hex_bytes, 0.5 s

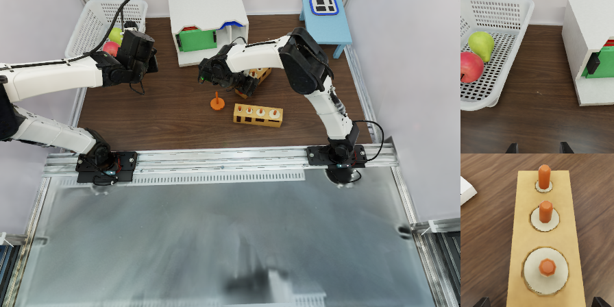R 64 701 604, 43 71 56, 78 1 -62, 74. L -297 575 600, -15 51 85, 99 2 16, 29. Camera 746, 0 92 39, 100 0 0

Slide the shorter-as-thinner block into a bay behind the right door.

7FA8038017F48007FA290800800800800800800A8F
